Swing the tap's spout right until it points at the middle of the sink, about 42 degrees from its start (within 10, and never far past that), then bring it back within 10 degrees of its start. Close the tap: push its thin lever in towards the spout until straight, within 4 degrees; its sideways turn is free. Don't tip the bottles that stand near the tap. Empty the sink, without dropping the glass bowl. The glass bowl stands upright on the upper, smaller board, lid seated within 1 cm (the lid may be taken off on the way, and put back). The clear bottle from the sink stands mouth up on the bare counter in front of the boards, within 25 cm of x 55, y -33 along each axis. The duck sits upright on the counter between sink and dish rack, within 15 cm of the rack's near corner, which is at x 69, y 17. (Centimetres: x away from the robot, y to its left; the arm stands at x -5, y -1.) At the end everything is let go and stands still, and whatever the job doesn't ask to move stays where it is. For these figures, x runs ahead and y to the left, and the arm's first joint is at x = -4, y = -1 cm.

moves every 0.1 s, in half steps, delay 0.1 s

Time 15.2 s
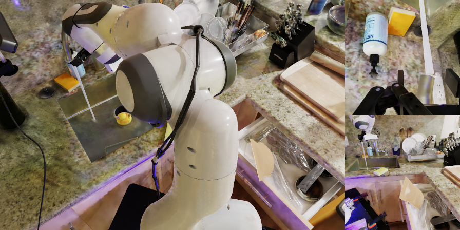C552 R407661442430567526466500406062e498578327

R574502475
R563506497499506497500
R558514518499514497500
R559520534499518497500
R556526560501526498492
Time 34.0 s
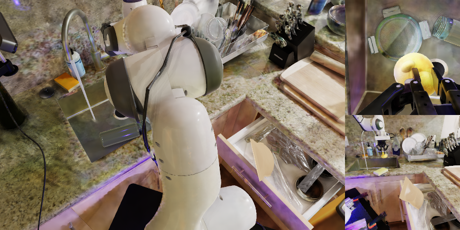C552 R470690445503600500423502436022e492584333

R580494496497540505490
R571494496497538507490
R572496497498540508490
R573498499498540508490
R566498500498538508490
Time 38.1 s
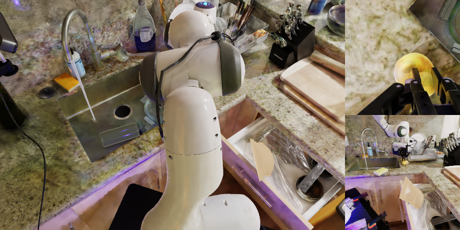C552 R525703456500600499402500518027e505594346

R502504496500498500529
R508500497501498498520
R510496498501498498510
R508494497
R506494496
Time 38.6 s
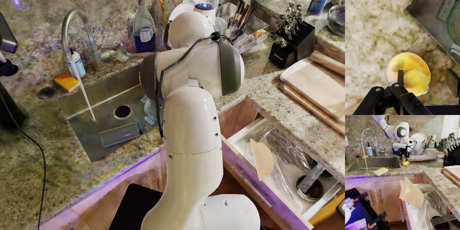C552 R525705456499600499401499517062e505594347

R504494495
R502494496
R502494496
R500494496
R500494496
R500466496
R500438496
R476420480496512500500
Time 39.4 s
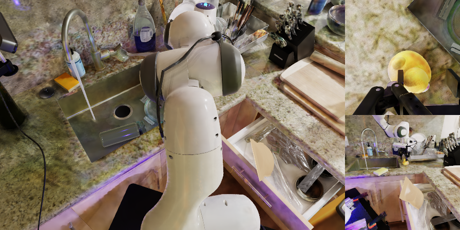C552 R525703457499600500401499517062e505593346

R453414464493522501500
R428442451490532502505
R415474442488538501505
R418502439488538501500
R422518436488540501500
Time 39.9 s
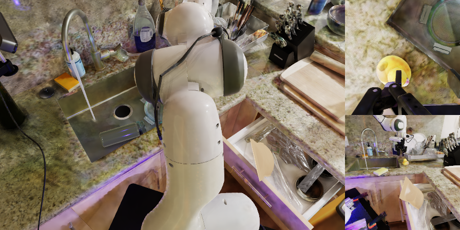C552 R515692453496600499405496529067e503587340

R423520437488542501500
R429516444490540502500
R423512448492542503507
R417512450494544504507
R418510453496542505505
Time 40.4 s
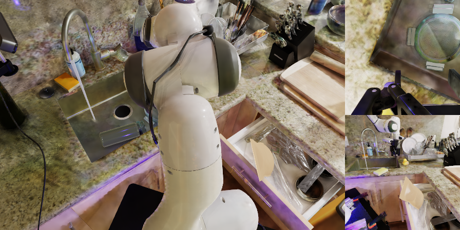C552 R501695443494600493413498550071e499584336

R415512451495542506500
R411512449495544506500
R417510452495542506500
R412510452495542506506
R410512451494544508506
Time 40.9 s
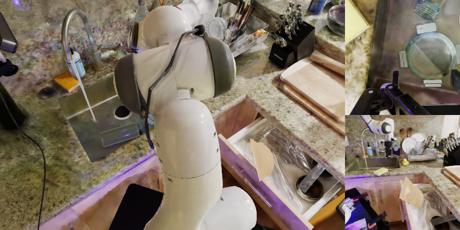C552 R487698435490599492427498568074e496582332

R416510454494542508505
R414514453495542506500
R414518453495544506500
R414520453495544506500
R417534456495540506505
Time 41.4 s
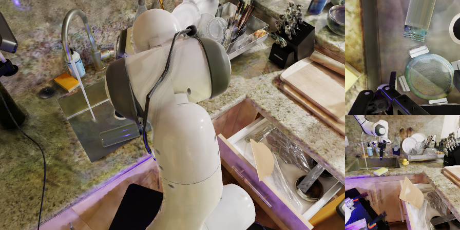C552 R472701427485599491444499583080e493580328

R422546459495536506505
R430554465496532505500
R444570474496526505500
R453584482496520503500
R462586491496516503500
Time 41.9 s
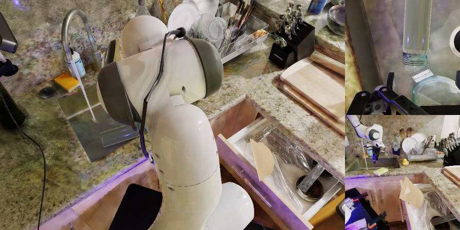C552 R460710419481598492458499591085e490580327

R468592498497514501500
R472590502497510501500
R475584506497508501500
R477572507497508501500
R480560510499506502500
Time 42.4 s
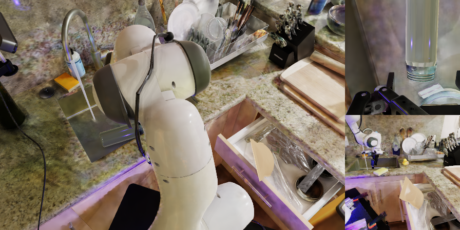C552 R456724416481598492462500593085e486585332

R481550513
R480542515
R482536516
R483534516
R483532518
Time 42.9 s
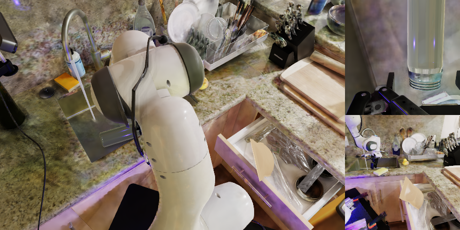C552 R455731415482598493463500593085e484588335

R483532516
R483532516
R485528517
R485522517
R487518518
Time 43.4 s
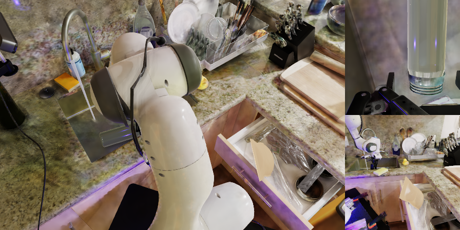C552 R454734415482598493463500593085e483590336

R487514518
R487514518
R486514516
R489514515
R493512510
